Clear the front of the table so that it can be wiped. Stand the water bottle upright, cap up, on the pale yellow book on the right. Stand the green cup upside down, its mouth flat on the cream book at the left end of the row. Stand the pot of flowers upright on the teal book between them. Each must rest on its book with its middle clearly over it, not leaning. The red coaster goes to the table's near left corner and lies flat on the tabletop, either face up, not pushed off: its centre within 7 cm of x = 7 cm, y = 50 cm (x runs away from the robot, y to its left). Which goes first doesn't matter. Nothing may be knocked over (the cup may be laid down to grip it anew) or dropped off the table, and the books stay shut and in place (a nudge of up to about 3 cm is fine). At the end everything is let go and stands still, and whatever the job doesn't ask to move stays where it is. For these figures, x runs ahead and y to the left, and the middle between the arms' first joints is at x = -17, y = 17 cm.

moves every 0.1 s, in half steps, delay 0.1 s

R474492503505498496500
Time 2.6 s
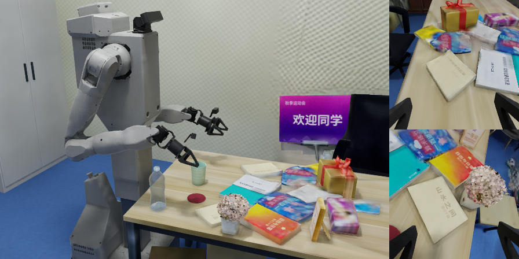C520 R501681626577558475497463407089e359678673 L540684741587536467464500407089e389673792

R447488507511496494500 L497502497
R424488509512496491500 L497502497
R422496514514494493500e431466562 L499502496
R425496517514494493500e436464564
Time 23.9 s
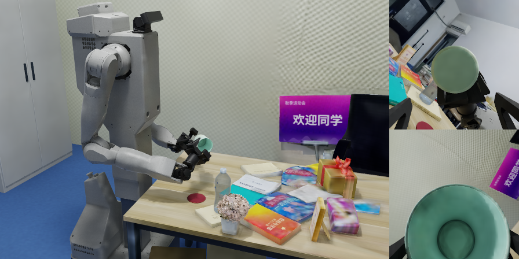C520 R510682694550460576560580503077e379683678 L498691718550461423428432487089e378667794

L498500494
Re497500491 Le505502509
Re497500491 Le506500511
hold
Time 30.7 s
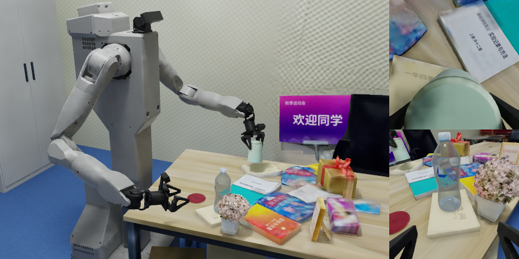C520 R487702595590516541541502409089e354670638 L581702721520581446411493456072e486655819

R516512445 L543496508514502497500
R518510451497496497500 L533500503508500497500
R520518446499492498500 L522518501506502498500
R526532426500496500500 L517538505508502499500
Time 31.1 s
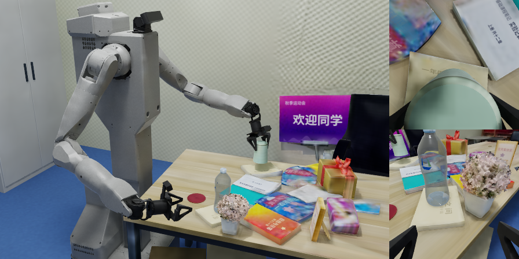C520 R489707585588517544544500410089e362670631 L589704723521586454410499457072e494651817

R522508445 L512520498
R530510453499498498500 L506518493e513492495
R535524455501494497500 L506520493500502500500e511492496
R541536444502494499500 L508522497
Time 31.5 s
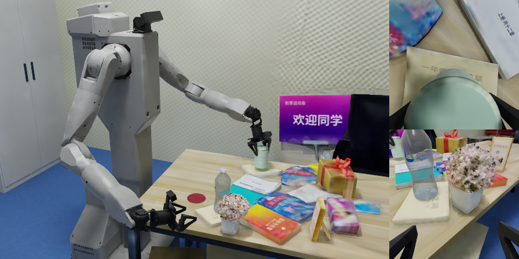C520 R494711575587516546547500412089e373670623 L590711723520588457409500458072e495651815

R536512459 L510514505
R540504481 L506506500
R539510503 L502504495
R533520509 L501502491
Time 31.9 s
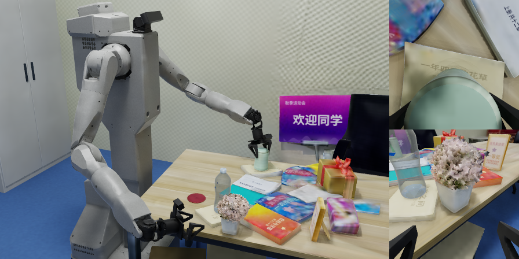C520 R501714569586515548549499413089e386669618 L591714725519588458409500458072e496651814

R530518512501498497500 L500502494
R524514508 L500502496e508492504
R522506502 Le508490505
R520504503 L504498499
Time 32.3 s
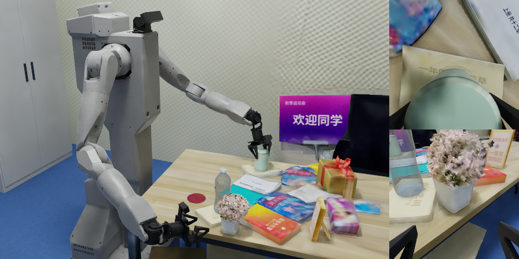C520 R505718571586515549550499413089e391670619 L590715723520588457409500458072e496651814

R517506505 L504500505
R512508504 L504498505
R508504504 L503504503
R503502501 L501510504
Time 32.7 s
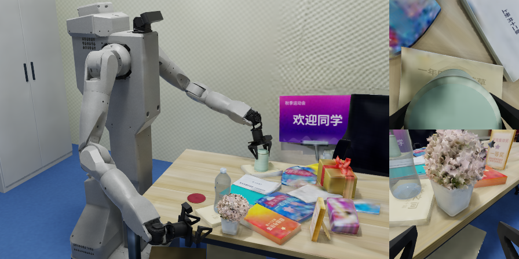C520 R508719571586514550550499414089e394670618 L591715723520588457409500458072e497650814

L501510504
L501508504
L501506502e506492504
L501506504e506492504
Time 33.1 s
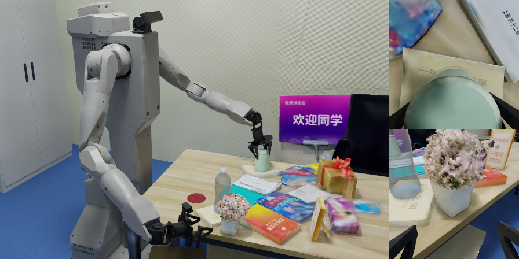C520 R508719571586514549550499413089e394670619 L591715722520588456409500458072e497650814

L500506504
L500504506
L499506503
L499504503
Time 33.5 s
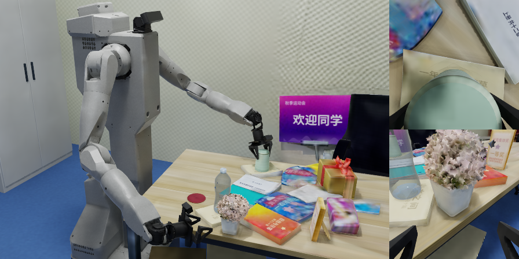C520 R508719571586514549550499413089e394670619 L591715722520587456409500458072e498649814

L499504503
L499504503
L499504503
L499504503502500499519
L499502503502500499519
L500500500500500500512
L503492497
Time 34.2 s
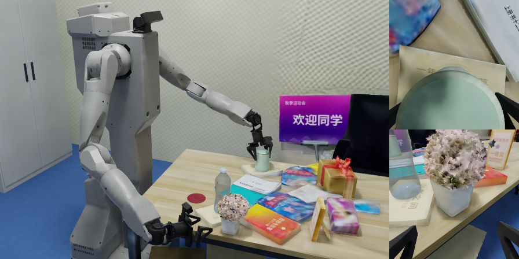C520 R508719571586514549550499413089e394670619 L591717723520588457409500458088e498649814

L503492497
L503494497
hold
L495470510
L487444522
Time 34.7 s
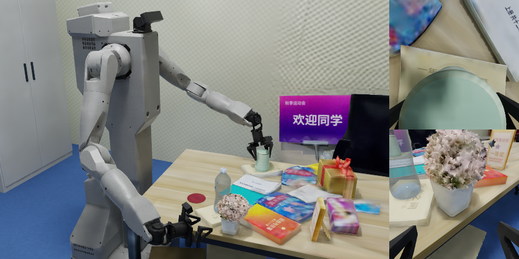C520 R508719571586514549550499413089e394670619 L591716723520588457409500458089e497649815

L468440535497502499500
L451458541497502497500
L436480541497504499500
L420506525496506501500
